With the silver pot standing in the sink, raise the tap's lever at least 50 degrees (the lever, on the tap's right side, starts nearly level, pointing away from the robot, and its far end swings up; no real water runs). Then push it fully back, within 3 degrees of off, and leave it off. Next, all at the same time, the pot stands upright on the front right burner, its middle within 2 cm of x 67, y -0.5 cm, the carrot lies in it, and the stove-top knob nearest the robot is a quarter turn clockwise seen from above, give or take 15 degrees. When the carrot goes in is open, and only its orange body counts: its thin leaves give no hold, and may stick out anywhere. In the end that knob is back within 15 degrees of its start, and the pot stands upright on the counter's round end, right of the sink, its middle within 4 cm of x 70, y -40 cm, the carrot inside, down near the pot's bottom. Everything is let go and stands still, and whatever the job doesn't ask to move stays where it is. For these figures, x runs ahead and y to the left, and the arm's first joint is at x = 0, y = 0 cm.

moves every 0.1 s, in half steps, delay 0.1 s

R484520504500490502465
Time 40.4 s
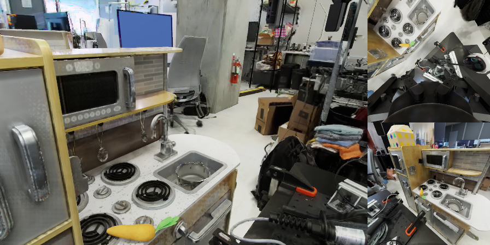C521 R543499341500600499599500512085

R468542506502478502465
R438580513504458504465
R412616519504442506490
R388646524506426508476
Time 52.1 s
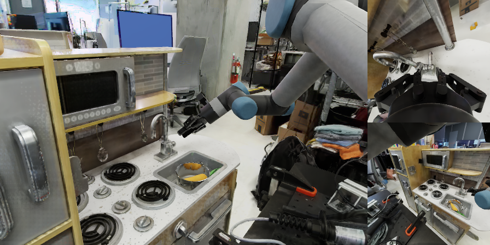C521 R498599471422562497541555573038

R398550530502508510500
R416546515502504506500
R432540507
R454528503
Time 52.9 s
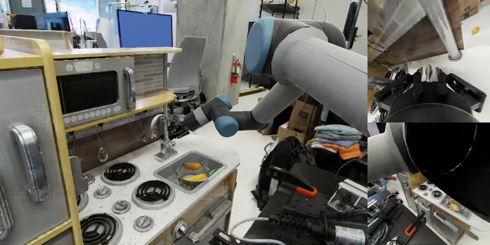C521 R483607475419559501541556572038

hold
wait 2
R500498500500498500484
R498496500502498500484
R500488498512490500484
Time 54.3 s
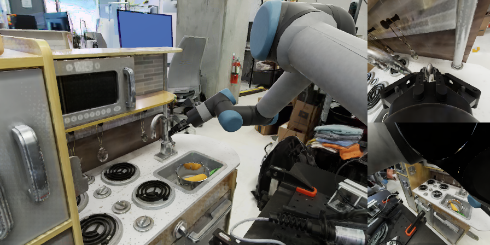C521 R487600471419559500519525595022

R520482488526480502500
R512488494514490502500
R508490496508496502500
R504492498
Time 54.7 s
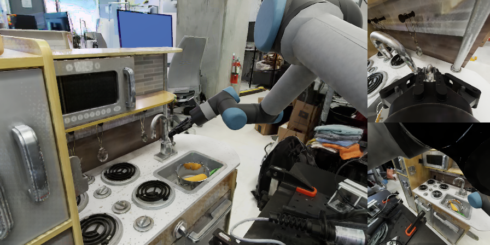C521 R489598470419559500511515598022

R502492500
R502494500
R500494500
R500496502
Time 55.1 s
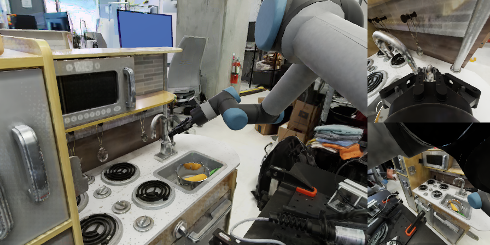C521 R489598469419559501511514598022

hold
hold
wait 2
R496502506492504498500
R490506510484510498500
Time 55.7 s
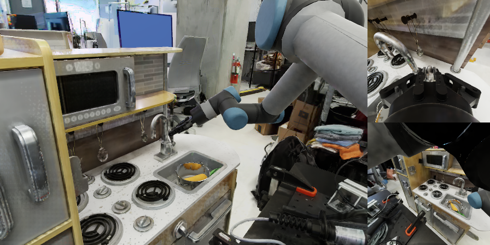C521 R489597470419558501511514598022

R480514516470520498500
R472524520458530499500
R468534522450536501500
R466544523444540501500
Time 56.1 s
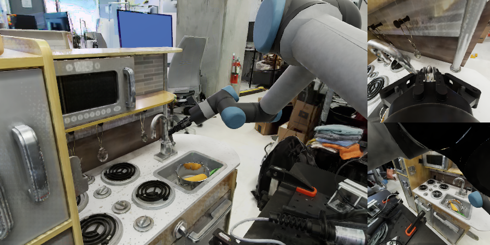C521 R487598472419559501520526594022

R470548518442542501500
R474552514442540501500
R480548510448536501500
R486544506454532499500
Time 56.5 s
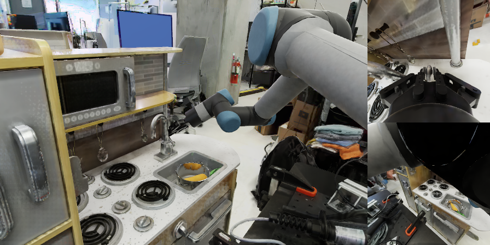C521 R484603475419558501535547581022

R490538502462526499500
R492534498468522498500
R496528498474518500500
R496526496478516500500
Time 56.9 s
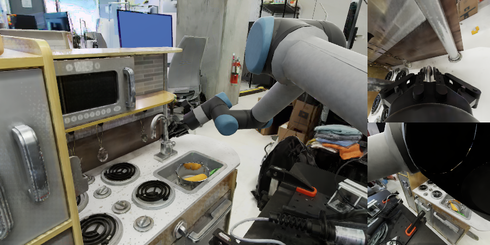C521 R482606476419559501543559569023

R498522496482512500500
R500522496486508498500
R500516494498500498517
R502510494510492498517
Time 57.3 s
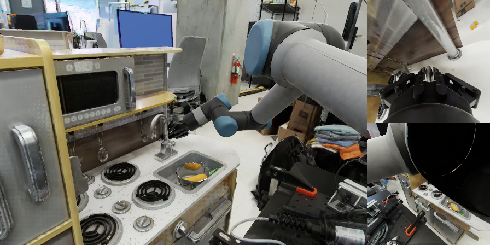C521 R482606476419558501546563563023

R502510494512492498517
R502510494510492498517
R502508496506496498506
R500506496
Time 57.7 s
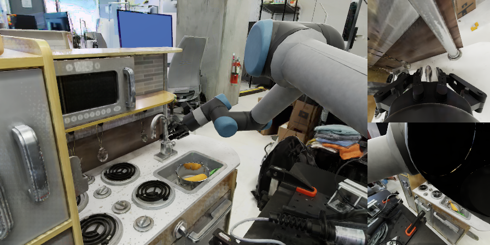C521 R482607475419559501544560567040

R500504498
R500504498
R500502498
hold
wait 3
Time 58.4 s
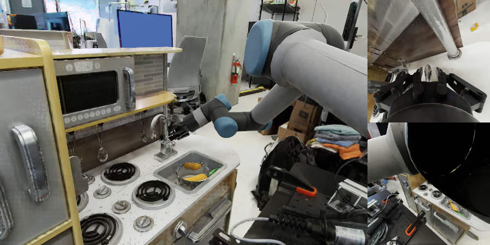C521 R482607475419559501544559567040

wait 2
R524482500
R550464499
R592444485496494496500
R628432470492490490500
R629442432494498472490
R618456396497508456490
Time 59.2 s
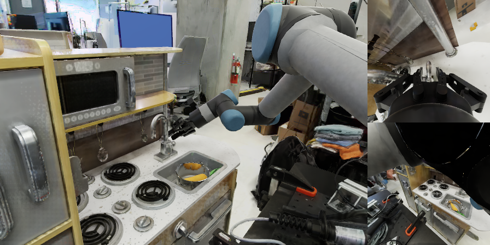C521 R493601473421561498544559567040

R578480373505526442490
R544500361515542434490
R514514358521552430500
R496520358527560430500
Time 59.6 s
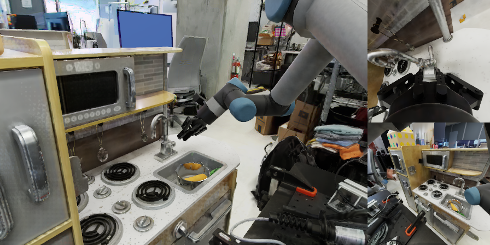C521 R502599458439579507564544563030

R486522358531562430500
R482522358533564432500
R480522360533564432500
R480524362533562434500
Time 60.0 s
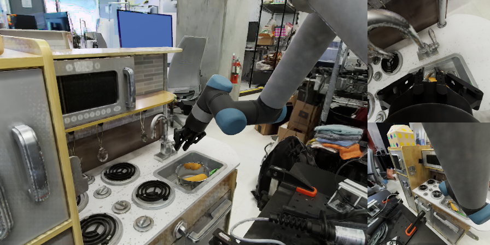C521 R499603441470591529587514547030

R482540388527550446500
R487558412521538458500
R493552442514524474500
R497544466508514484500
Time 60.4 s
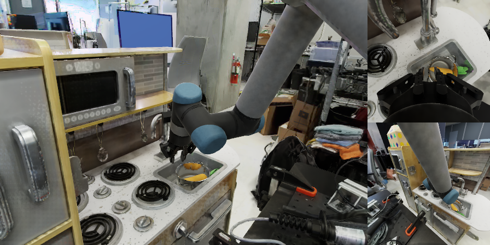C521 R497607428497590543595490529030

R500530482504508492500
R500518492502504496500
R500512496
R500510498
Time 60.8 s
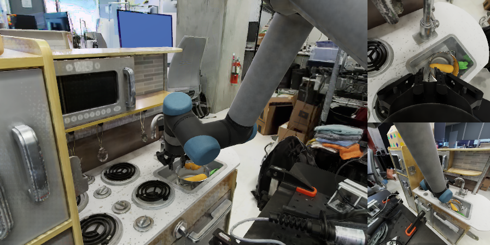C521 R497610426501590544596486525030

R500508498
R500506500
hold
hold
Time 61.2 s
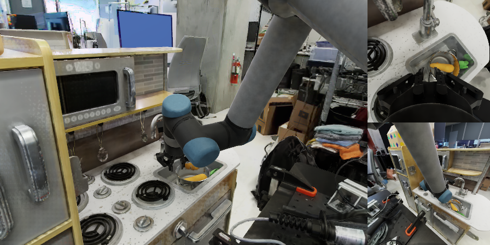C521 R497611425502590544596486525030

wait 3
R500520514500504500500
R500542526500510500500
R501562536500512500500
R501574542500514500500
